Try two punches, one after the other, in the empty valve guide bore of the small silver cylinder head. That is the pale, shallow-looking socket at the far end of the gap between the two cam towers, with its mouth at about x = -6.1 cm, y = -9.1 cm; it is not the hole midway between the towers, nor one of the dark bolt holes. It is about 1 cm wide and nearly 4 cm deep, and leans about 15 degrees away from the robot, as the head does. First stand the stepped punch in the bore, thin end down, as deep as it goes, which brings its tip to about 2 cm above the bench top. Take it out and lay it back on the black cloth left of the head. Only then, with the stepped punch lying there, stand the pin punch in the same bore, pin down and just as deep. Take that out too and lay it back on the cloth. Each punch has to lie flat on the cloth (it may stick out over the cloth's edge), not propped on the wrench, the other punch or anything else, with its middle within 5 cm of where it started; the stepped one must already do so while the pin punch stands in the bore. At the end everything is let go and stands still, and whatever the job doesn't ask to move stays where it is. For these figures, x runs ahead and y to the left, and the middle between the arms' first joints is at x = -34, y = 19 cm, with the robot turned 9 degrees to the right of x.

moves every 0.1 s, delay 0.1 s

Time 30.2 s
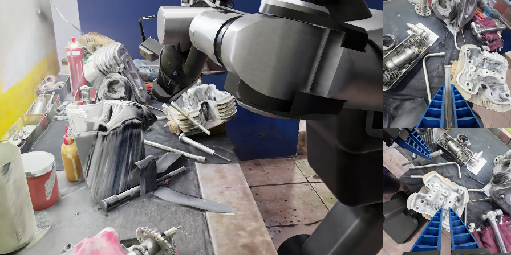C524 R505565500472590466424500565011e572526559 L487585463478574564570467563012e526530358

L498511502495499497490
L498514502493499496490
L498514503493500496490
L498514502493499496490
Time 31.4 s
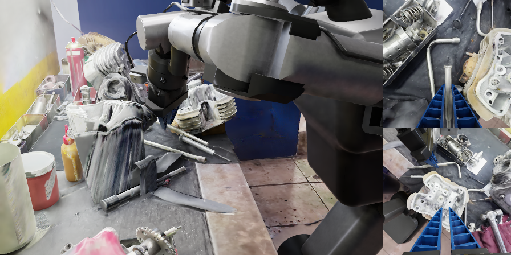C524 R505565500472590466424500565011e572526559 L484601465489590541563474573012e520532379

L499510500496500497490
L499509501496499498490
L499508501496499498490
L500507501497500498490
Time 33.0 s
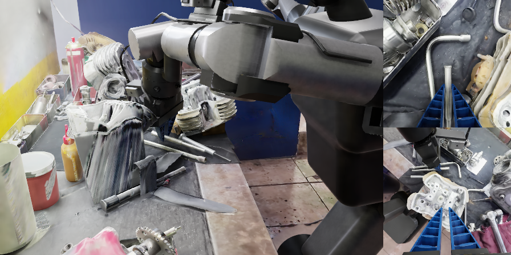C524 R505565500472590466424500565011e572526559 L482610466494594533561478576012e519536389

L499506500
L499505500
L499505501
L499504501
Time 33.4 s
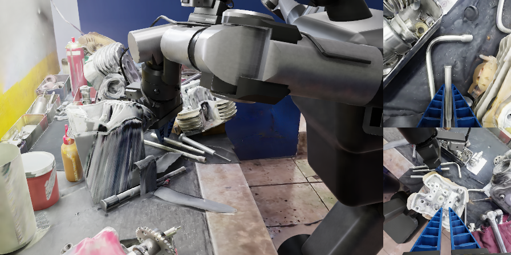C524 R505565500472590466424500565011e572526559 L482611467494594533561478576012e519537389

L500502500
hold
hold
hold
L500501499500500500514
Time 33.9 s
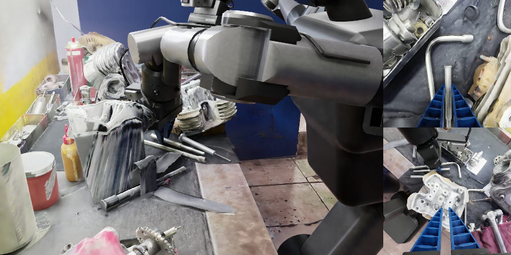C524 R505565500472590466424500565011e572526559 L482612467494594533561478576012e519537390

L500501499500500500514
L499501499500500500511
L499501498
L499502498
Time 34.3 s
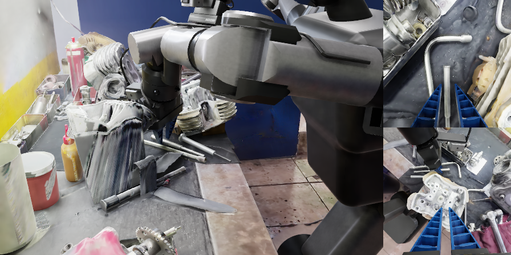C524 R505565500472590466424500565011e572526559 L482611467494594533561477576024e519537389

L499502498
L500501499
L503491494
L506480488
L509480492499501502500
L512487497499502503500
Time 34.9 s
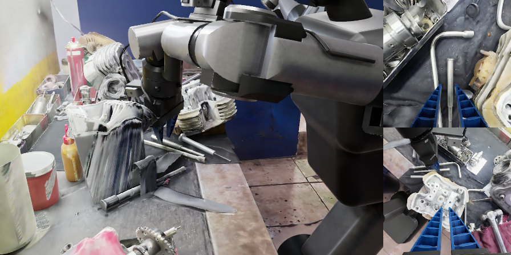C524 R505565500472590466424500565011e572526559 L484608463494595532561478577025e519535386

L512490497499503503500
L512492497499502503500
L512492498499502503500
L513492497499502503500
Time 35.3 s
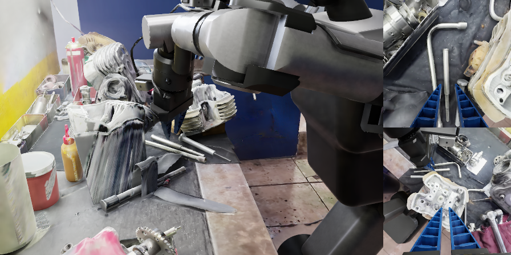C524 R505565500472590466424500565011e572526559 L488605461491595530563482576025e520530382

L510493498
L511496499499503502500
L513499500498503503500
L515500500498503504500
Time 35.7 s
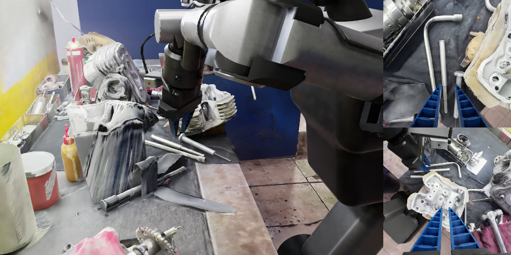C524 R505565500472590466424500565011e572526559 L494604460488595527566487574025e521527380

L514499500498503504500
L513499500498503503500
L513499500499503503500e500501498
L512499500499502503500e499503497
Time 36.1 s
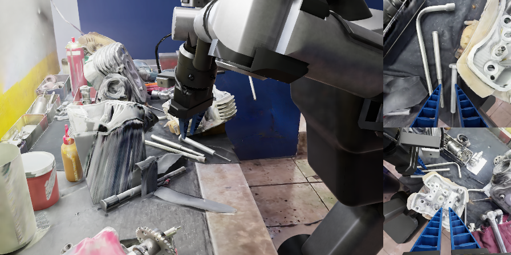C524 R505565500472590466424500565011e572526559 L498604459484596525568492573025e522525380

L511499501
L506502503500502501500
L502505504
L503506505500501501500
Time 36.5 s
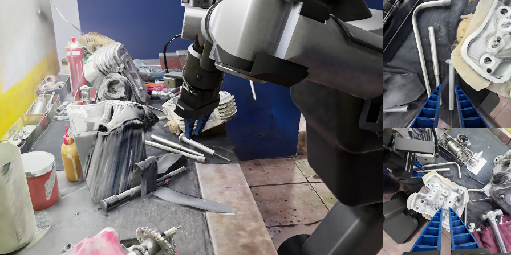C524 R505565500472590466424500565011e572526559 L501605459482595524570495572025e522526379

L503505505
L503505504
L502504504500501500500
L502504504
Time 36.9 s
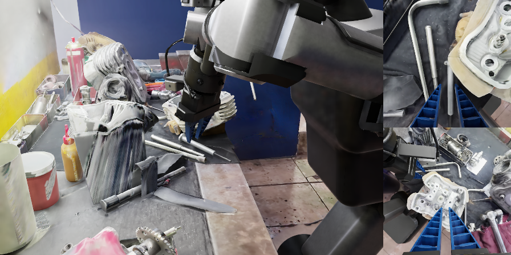C524 R505565500472590466424500565011e572526559 L501607459481595524570496571025e521527380

L501503504500501501500e498507503
L501503503e498507502
L504502504
L503502504
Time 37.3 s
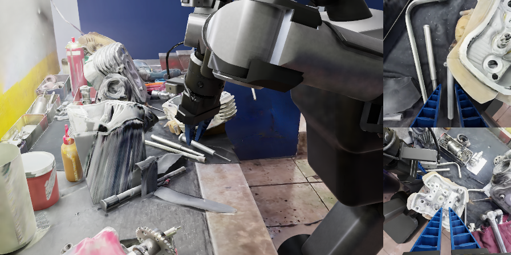C524 R505565500472590466424500565011e572526559 L501609460481595523570497571025e521529381

L502503504
L501503503
L500503503
L500503503
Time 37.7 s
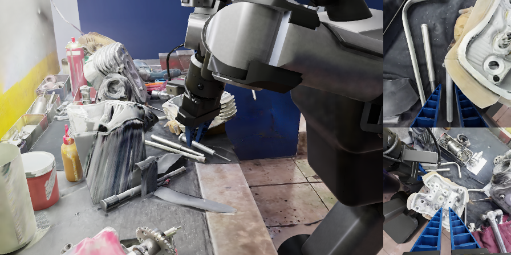C524 R505565500472590466424500565011e572526559 L501611461481595523570497571025e521529382

L501503503
L501503503
L501502503
L501500503
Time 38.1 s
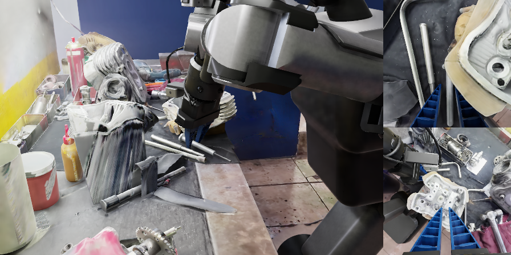C524 R505565500472590466424500565011e572526559 L500612461481595523570497571025e520530382

L501499503
L501499503
L502499503
L502499503
L502499502
L501499502
hold
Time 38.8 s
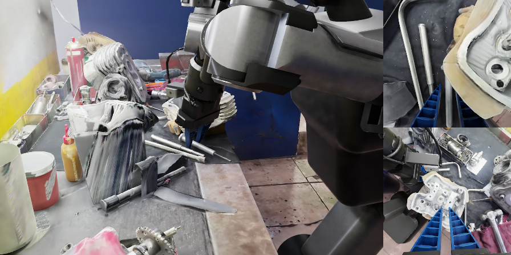C524 R505565500472590466424500565011e572526559 L501612461481595524571497571025e520530382

hold
hold
hold
L500500500499500500475
L500500500499500500475
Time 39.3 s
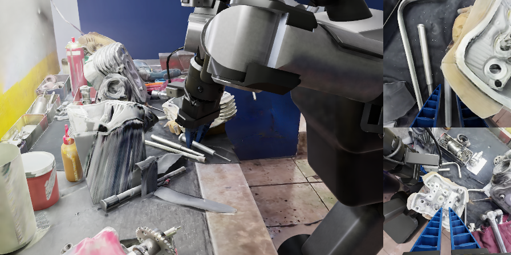C524 R505565500472590466424500565011e572526559 L501612462481595524571497571018e520530382

L500500499500500500489
L500500499500500500490
L500500500500500500490
hold
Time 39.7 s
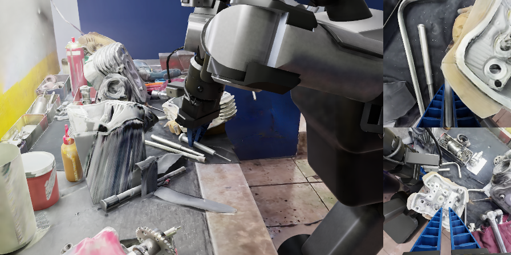C524 R505565500472590466424500565011e572526559 L501612462481595523571497571012e520530382

hold
L504499496
L508498492
L510496490
L507496492
L509491490
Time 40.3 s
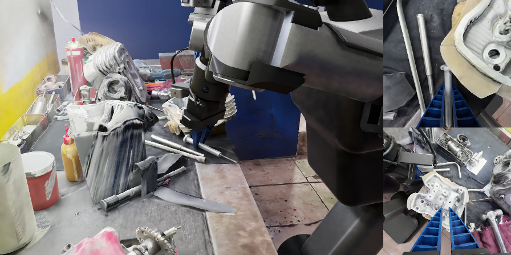C524 R505565500472590466424500565011e572526559 L504611458481595523571496571012e521529379

L514486485
L509478490506501503490
L502472497512502505490
L495468501515503506490
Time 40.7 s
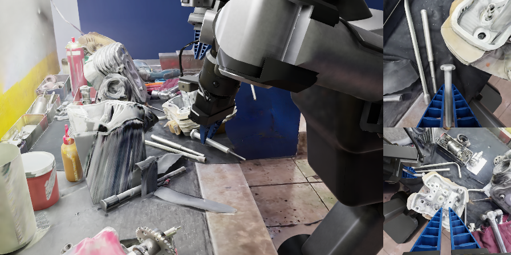C524 R505565500472590466424500565011e572526559 L508604454479593529572494570012e523525371

L493467502516503506490
L490466502517502507490
L488467503517503507490
L487467503517503506490
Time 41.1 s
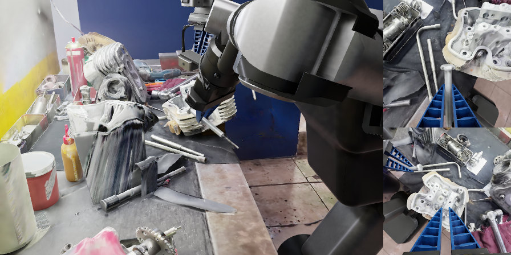C524 R505565500472590466424500565011e572526559 L505590456473581551576485564012e529525356

L486467504517502506490
L484468504517502507490
L484469504516503507490
L483469504516503506490
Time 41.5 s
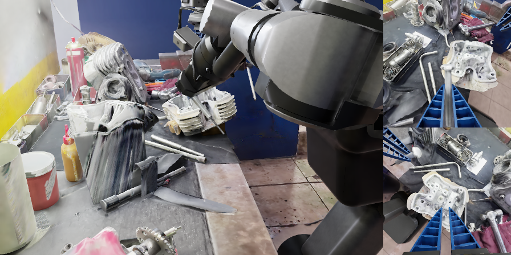C524 R505565500472590466424500565011e572526559 L499576458469563571581478555012e534528345

L482467505517502505490
L484472504515501505490
L486476503513501505490
L492488501507501502490
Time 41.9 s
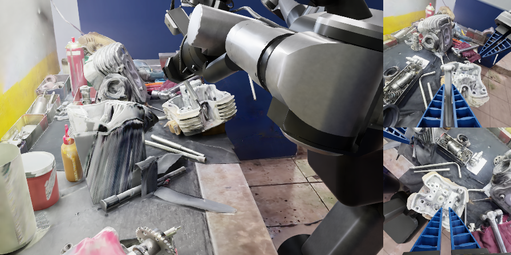C524 R505565500472590466424500565011e572526559 L493564461467543584585474546012e537533340

L497497499
hold
hold
hold
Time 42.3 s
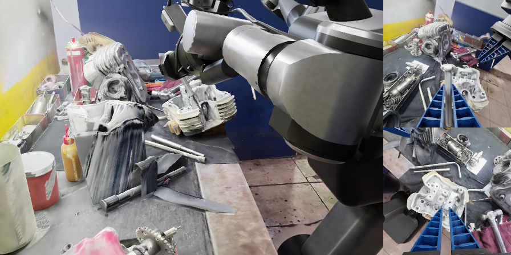C524 R505565500472590466424500565011e572526559 L491562461467539586585473545012e537535339

L499499502502500500490e499501501
L496497510505501501490e495504504
L493496520509503501490e489508510
L490496527512504501490e485511515
L487497530514503501490e483514519
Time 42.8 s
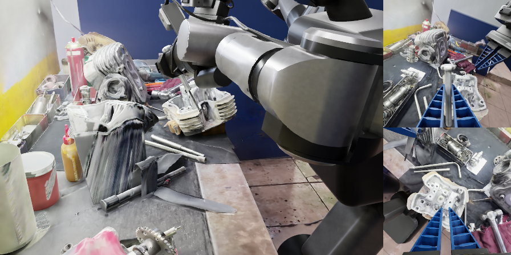C524 R505565500472590466424500565011e572526559 L489559467469529590587470539012e534537342

L487498531516503502490e482516522
L487500530517503504490e483518524
L488503527516502504490e484519525
L490505523514501503490e486518524
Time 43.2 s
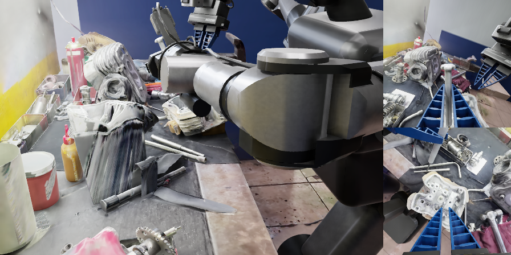C524 R505565500472590466424500565011e572526559 L484557479472505596590466528012e527543350

L493505519512500505490e489516523
L495505515510500505490e491514520
L498505511507500503490e494511515
L499504506504500502490e497506509
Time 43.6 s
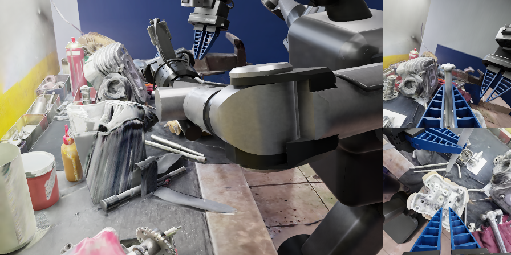C524 R505565500472590466424500565011e572526559 L481558487473485595593469521012e523549359

L500502502e499502504
hold
hold
hold
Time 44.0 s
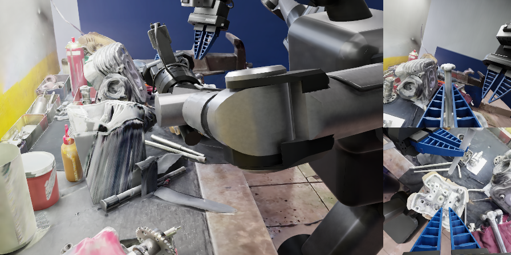C524 R505565500472590466424500565011e572526559 L480559487473484595593469521012e522551361

hold
L504503504
L506505507
L507506508
L505505506
L505505505
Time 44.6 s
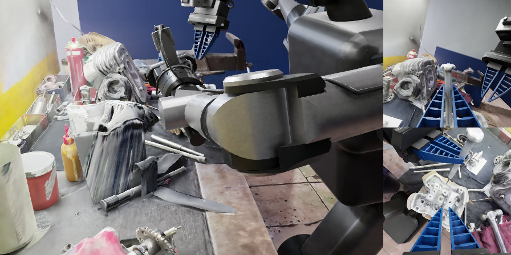C524 R505565500472590466424500565011e572526559 L482561490473484595593469521012e522553362

L505505505
L504503504
L503503503
L503504502
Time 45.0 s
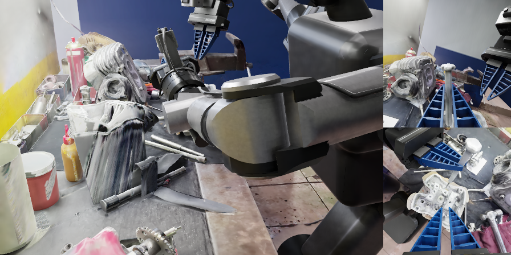C524 R505565500472590466424500565011e572526559 L484562491473484595593469521012e522555363

L503505503
L503505503
L503504502
L502504501
